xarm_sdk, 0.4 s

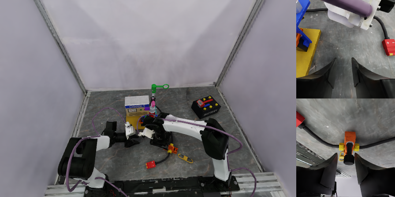R 207 -45 73, -4 -5 -100, 94 -34 -2, 40. L 259 126 59, 13 -94 -32, -99 -14 2, 36. Camera -123 67 893, 65 -2 -76, -5 -100 -2
right.set_servo_cartesian([207.0, -45.2, 72.6, -178.7, 3.4, 69.9])
right.set_gripper_position(391)
left.set_servo_cartesian([259.0, 126.4, 59.0, 176.9, -71.4, -78.9])
left.set_gripper_position(355)

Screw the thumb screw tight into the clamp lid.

right.set_servo_cartesian([210.0, -50.5, 87.1, -179.2, 1.4, 109.9])
right.set_gripper_position(396)
left.set_servo_cartesian([259.0, 126.4, 59.1, 177.1, -71.5, -79.1])
left.set_gripper_position(353)
